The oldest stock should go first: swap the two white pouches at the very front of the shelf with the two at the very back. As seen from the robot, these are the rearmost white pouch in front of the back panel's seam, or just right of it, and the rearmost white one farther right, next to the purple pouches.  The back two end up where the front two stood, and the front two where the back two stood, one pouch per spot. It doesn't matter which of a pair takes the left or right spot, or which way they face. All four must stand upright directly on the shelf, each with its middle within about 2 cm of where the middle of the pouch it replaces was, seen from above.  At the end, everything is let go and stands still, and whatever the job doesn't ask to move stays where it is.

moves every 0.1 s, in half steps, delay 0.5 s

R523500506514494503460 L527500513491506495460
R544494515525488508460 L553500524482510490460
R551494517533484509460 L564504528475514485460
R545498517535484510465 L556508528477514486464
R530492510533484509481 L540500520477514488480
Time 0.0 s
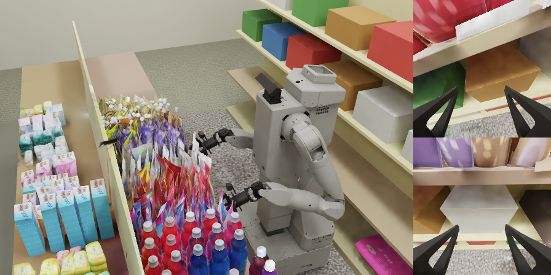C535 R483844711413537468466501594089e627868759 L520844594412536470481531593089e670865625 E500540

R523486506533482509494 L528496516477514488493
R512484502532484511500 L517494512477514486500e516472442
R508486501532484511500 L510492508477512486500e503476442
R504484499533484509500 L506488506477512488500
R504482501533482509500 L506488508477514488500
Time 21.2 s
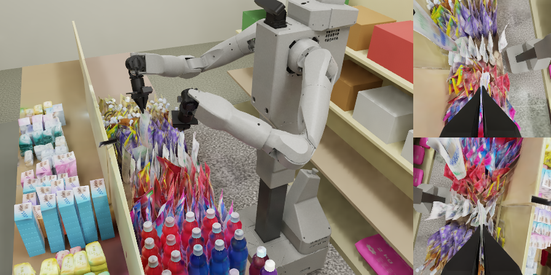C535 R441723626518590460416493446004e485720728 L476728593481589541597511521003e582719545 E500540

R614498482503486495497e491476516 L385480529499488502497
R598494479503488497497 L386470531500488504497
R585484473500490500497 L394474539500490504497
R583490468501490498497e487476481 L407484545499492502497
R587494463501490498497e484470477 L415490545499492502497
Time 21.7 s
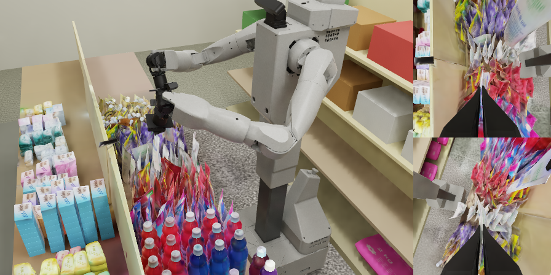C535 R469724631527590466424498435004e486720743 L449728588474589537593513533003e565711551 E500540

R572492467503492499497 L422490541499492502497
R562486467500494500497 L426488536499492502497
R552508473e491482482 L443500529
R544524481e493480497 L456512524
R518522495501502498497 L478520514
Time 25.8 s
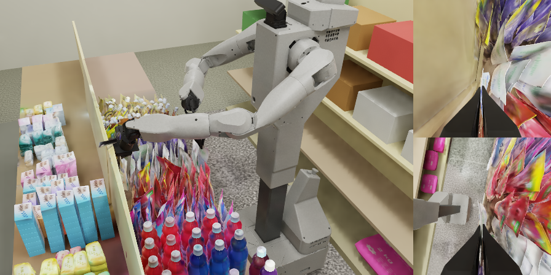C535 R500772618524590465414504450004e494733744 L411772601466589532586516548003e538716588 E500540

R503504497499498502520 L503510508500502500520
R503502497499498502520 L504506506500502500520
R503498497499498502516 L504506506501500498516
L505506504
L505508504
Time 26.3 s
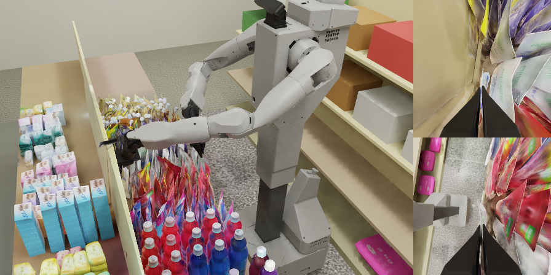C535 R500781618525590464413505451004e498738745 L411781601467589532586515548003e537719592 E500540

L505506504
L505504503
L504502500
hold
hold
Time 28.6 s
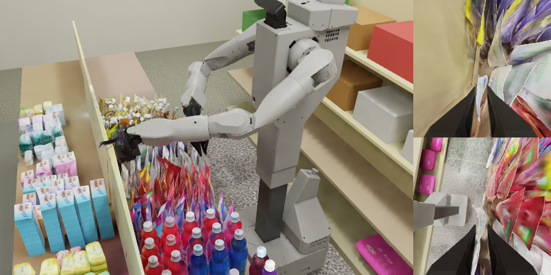C535 R502773617524590463414503450022e496734746 L412774605468589533587514547022e538718590 E500540

R450472618498520508500e514430628 L505498533
R452482628499522506500e533446634 L506500536499504497500
R460496629500520504500e545454631 L504500539
R465496627500520504500e552454625 L503502541500504500500
R468494613500518504500e549454609 L502500534
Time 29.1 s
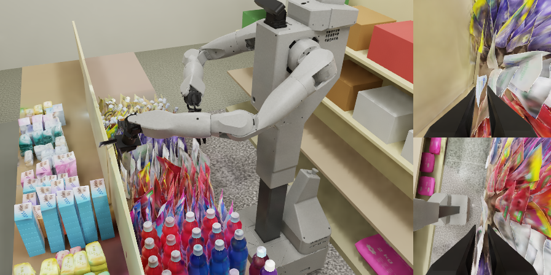C535 R499764628519590461411500455022e491720759 L413764608467589533587515546022e539717586 E500540

R470496598499516502500e545456593 L503504526500504500500
R481498570500510500500 L503506517
R488498545502508501500 L502504514
R499496517 L500500509
R504496506 L500502504
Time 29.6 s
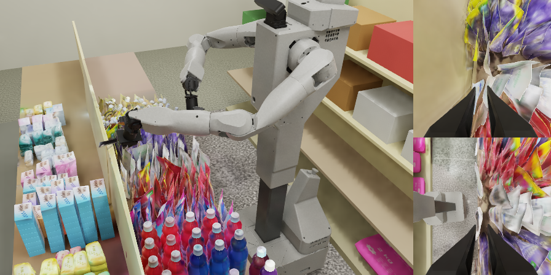C535 R489761652508590457405494469022e496710781 L414764616469589534589515544022e539718587 E500540

hold
hold
hold
hold
hold
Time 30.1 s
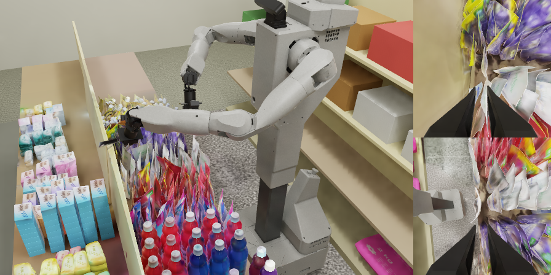C535 R486761663504590457404492474022e502704793 L414764619469589535589514543022e539719588 E500540

hold
hold
hold
L500496500
R506512478500498500506 L487510523
R512528459498496499506 L476526546498498499500
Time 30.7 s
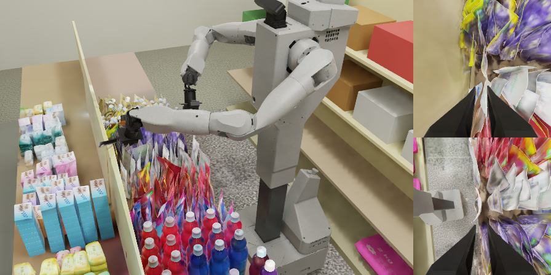C535 R487761663505590457404493474022e501705792 L414765619469589535589514543022e538719589 E500540

R514524460 L479522550
R516530461501494498500 L480518559501500498500
R510534459 L475524554
R506524468 L481518535
R506528477498502499500e489504480 L488522521
R502542490500504500500e494502489 L489534510
R495548497502506501500 L490544498
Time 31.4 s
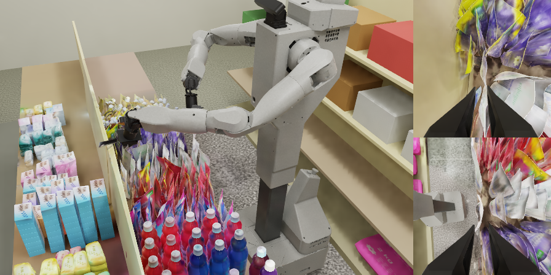C535 R490766656508590456404494472027e500709787 L411771628470589533589514543022e535719597 E500540

R490534493499506502500 L494538499
R500524496 L497520501
R502518501 L499506506
R500506500499500502473 L497496505499500502478
R498500499499500502473e494486499 L497494501499498502478
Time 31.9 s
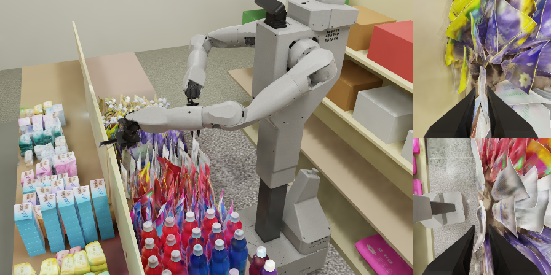C535 R490776652506590457404494474027e498713782 L408781632470590533589513544022e531718607 E500540

R498498499500500500486e492486498 L498492499500500500490
R500500500500500500494 L496490498502500501491
R496498500500502500495 L496490500502500501492
L498494499500500500492
L498494499
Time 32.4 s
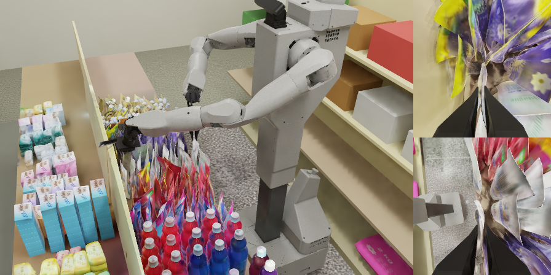C535 R490780651505590456403494475007e499715782 L407785632470590532588514545009e531718610 E500540

R498484499501498503496 L500480500
R498468499 L500466500
R502440501500492500496 L498436499
R503414499498486499496 L495414497
R493388497497482501496 L492388494
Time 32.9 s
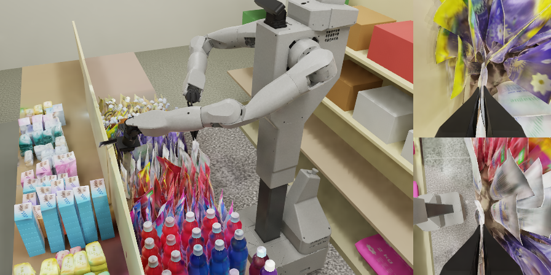C535 R490780651506590456403494476005e498713782 L407785632470590532588514545008e531718609 E500540

R486376496497480505496e469422501 L489370495
R491376496498472504496e468416498 L488368497
R493374497498464504496e469416495 L489374495
R496366498497456503496e471418491 L493380497
R488358497496454505496e473420487 L494382499
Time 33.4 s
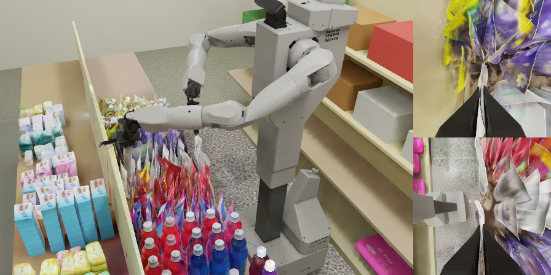C535 R492768652511590458405497468005e495708782 L408774633471590532589512544008e531716605 E500540

R489360499497454505496e474426484 L493382497
R492366498498456504496e474434479 L493380497
R487394494496468505496 L493398497
R491424491496478505496 L493418497
R499462497499488502496 L496454498
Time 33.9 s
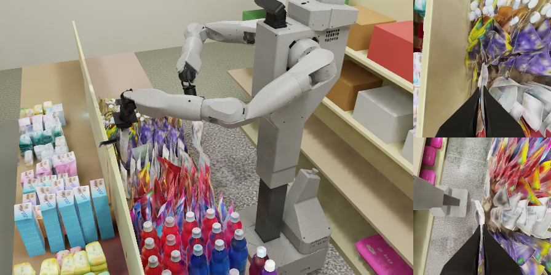C535 R493745651522589461417497444005e489694780 L408748633471590532589513544008e530708598 E500540

R502484501 L500478500
R500494500 L500488500e500488491
R500494500 L499490497
R500494500 L497486497
R500496500 L495482496
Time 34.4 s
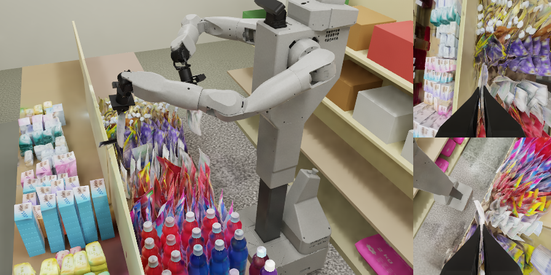C535 R491723651529590467434494425005e485683778 L407729633470590532589514544008e528700595 E500540

R500496500 L496486498
R500494500 L498492499
R500494500
R500496500
R500496500
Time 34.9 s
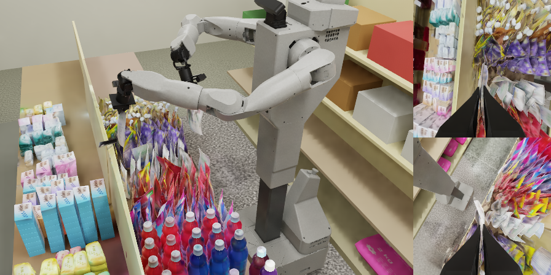C535 R491724652530589467434494425005e485683777 L407729633470590533589513544008e528699594 E500540

R500496500
R500496500
R461494517500504500496 L539496483502504501492
R422494535501508498496 L578496463502508501492
R391494545503512499496 L607502444501510498492e573548384
R386494547503514499496 L617510428499508497492e583546382
R394494539501512498496 L622512435501510498492e589542389
R396494534501512498496 L625508449501512498492e591536399
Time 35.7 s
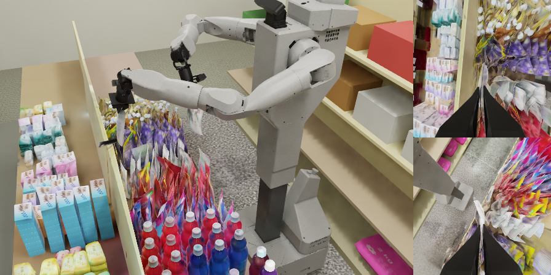C535 R491724652531589467435495424005e486683778 L408727634469590532589515543008e530700590 E500540

R394496524501512498496 L627504459501514498492e589528407
R391494518503512499496e489506477 L628502471501514498492e589522416
R392494501503512499496e481508460 L620498487501514498492
R397496485501512498496 L617500499501514498492
R403502466502512496496 L609502517501512498492
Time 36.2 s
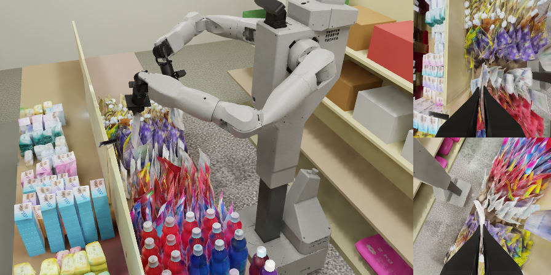C535 R464723662529590466428496431005e487682781 L431727622472589535592515536008e545707569 E500540

R405496454502512496496 L604500537503514499492
R411492435501512498496 L597500553503514499492
R419490423501510498496 L592500564501514498492e530498478
R430492417501508498496 L581500573501514498492e515492487
R437492412501508498496 L571496575500514500492
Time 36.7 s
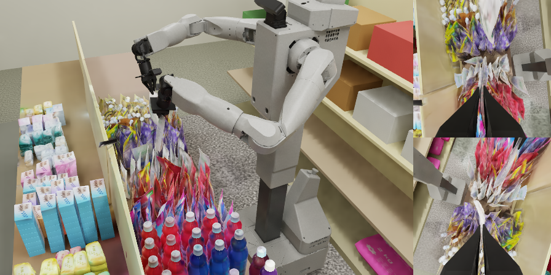C535 R437723663526590465421499439005e483683772 L459726620477589538596514525008e562712554 E500540

R447492414503508499496 L554486569501510503492
R454494417503508499496 L551492572500510500492
R460496424501506498496 L546500572500510500492
R463498428501506498496 L543504570500510500492
R472510445 L531514552502506501492
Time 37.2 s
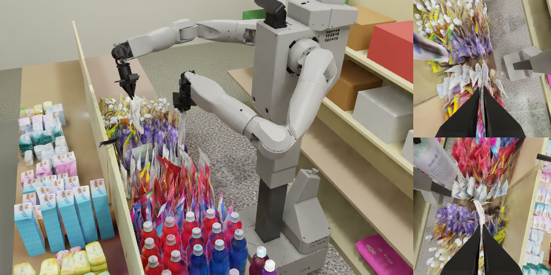C535 R417722647524590463415500447005e475682749 L481727636483589542598512514008e569714549 E500540

R484522458 L523524537e500510509
R495526478e501496474 L511528518e505508503
R495528496e501496494 L509530509
R496512505 L504512500
R497494501 L500504500
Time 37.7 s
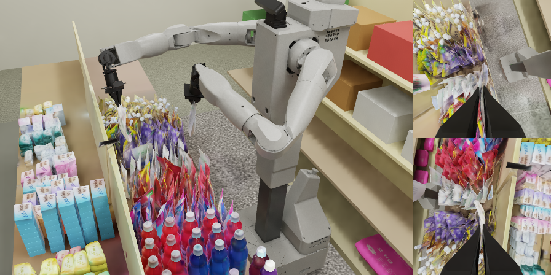C535 R406723631522590463412502452005e473681728 L491726651485589543599513506008e567715552 E500540

R498492499
R498492499
R498494499
R501494498
R500494500
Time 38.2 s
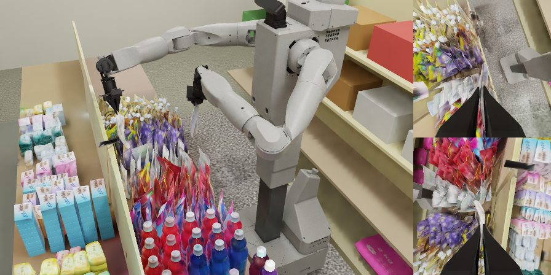C535 R406728628523590464413502451005e473682722 L493731654485589543599513507008e567717553 E500540

R499496502
R499496502
hold
hold
hold
hold
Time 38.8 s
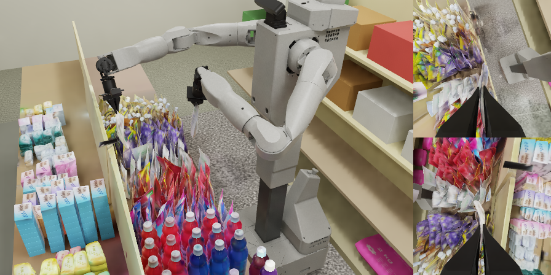C535 R405728628523590463413502452005e473681722 L493731654485589543599513507008e567718553 E500540

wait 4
R500506491498504504496 L498506504
R499514482495508506496 L494514508497498501492
R502536486497506505496 L494536508
R504556495 L498552508500496500492
R502572501 L504570506501494498492
R502582501 L505580503499492497492
R502592501 L505588503499492497492
R504598502 L504588502501492498492
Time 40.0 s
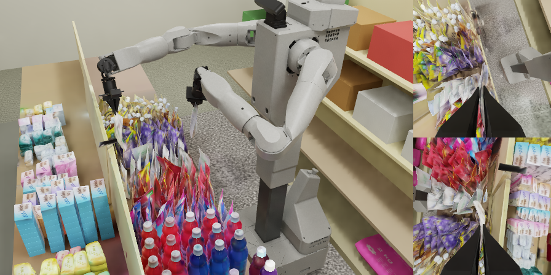C535 R405729625518590460411497454005e473683723 L491733654483589542599515507008e568719553 E500540

R505600503 L504594502501492498492
R505602503 L507598503501492498492
R506598501 L507592503501494498492
R503586497 L508586502
R503578497 L507578503499498497492e532542526
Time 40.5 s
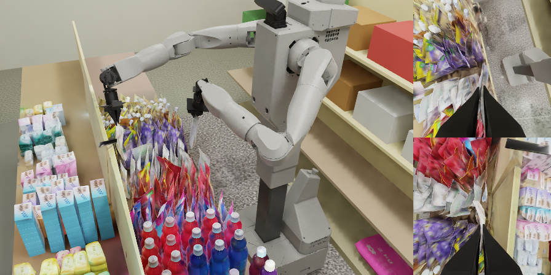C535 R405747626517590460411497455005e474690721 L491751655481589541598515513008e574729556 E500540

R503576499e518544471 L504574502e531540528
R504560500e515536476 L502552505
R507548499 L508538510503500497492
R507530499 L506520507
R503516497 L498512504
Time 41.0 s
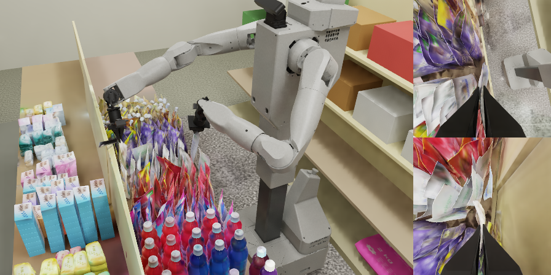C535 R405769626518590460411498455005e477701717 L492774654480590540597514518008e582739560 E500540

R501506498500500500519 L500502504500500500515
R502504501500500500519 L500498504499500502516
R503502499500498500516 L500496504499500502513
R502504501 L500496504
R504504502 L503498503
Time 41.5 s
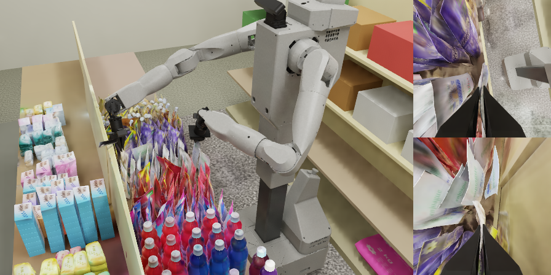C535 R405779626518590461410498455005e480706713 L492784654480590540597513519008e586745564 E500540

R504504502 L503498503
R503504503
hold
hold
hold
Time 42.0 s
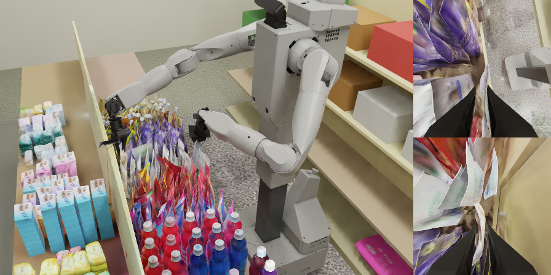C535 R405779626518590460411497455022e479706713 L492784655479589540597514519022e586744564 E500540

hold
R500472500 L500472500
R502444501 L502446501
R506424507 L508422497
R501410516 L511414490501502503500
R507416536499502502518 L532422473500508500517
R516428551499502502518 L548434458498510499517
R522436563500502500511 L561442444498510499511e548468449
R520442571 L565444440500512500500e559468448
R519446568 L565450444500512500500
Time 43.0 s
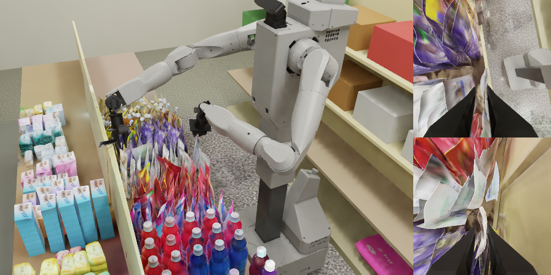C535 R408769626518590461411498454022e478703720 L494772657479589541597515518022e585741561 E500540

R520448562e508488578 L570462449499512497500
R516460547e509494557 L551468462498510499500
R511472534 L532474469499506502500
R507492519 L516488483
R505496504 L509496495
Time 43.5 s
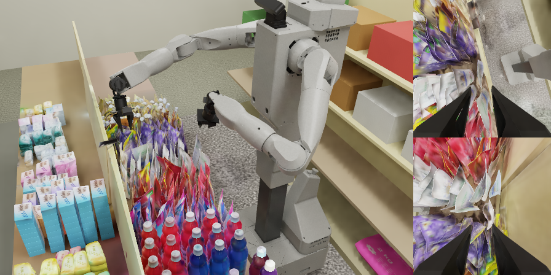C535 R413753638517590460411497454040e476696739 L506756646482589542598515509039e591733551 E500540

hold
hold
hold
hold
hold
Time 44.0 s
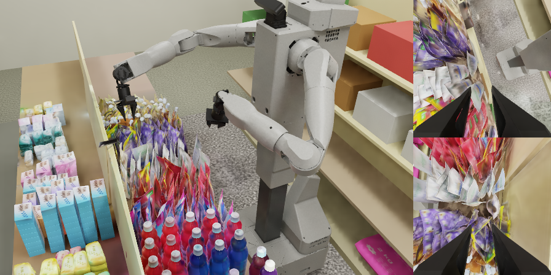C535 R415746645517590459411496455040e477695749 L514752639484589542599515505039e599728544 E500540

hold
hold
hold
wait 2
L500496500
L500496500
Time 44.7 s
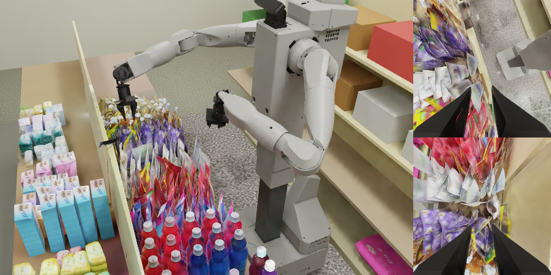C535 R415747645517590459411497455040e477695749 L514752639484589543599515504039e599728544 E500540

L500496500
hold
hold
hold
hold
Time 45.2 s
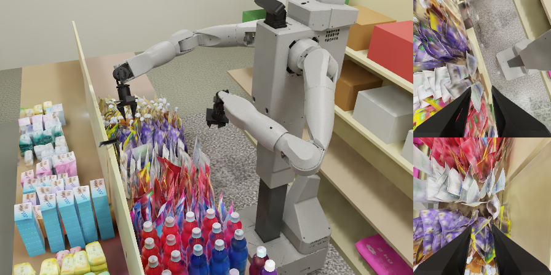C535 R415747645517590459411497455040e477695749 L514752639485589543599515504039e599728544 E500540

hold
hold
hold
hold
hold
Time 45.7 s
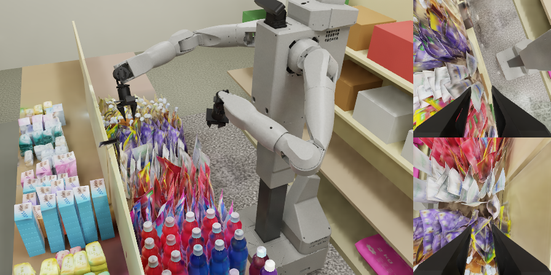C535 R415747645517590459411497455040e477695749 L514752640485589543599515504039e599728544 E500540

done
